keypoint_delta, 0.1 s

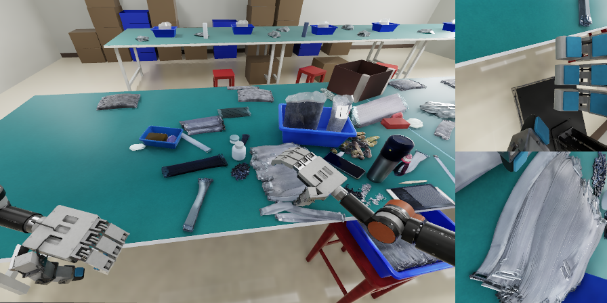R 261 606 483, -1 96 28, 3 28 -96, 140, tips -102 -34 149, -162 -198 129, -133 -217 126, -105 -236 123. L -348 574 185, 3 100 4, 95 -4 31, 18, tips -99 70 133, -89 99 124, -63 114 123, -35 126 115. Base. Head 0 41. Camera 655, 0 66 75, 100 -1 0

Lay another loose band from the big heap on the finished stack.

R497500500500498504500501496t500500500i500500500m500500500r500500500 L500500500505500501496500499t500501500i501499499m500499499r500499499 B500500500
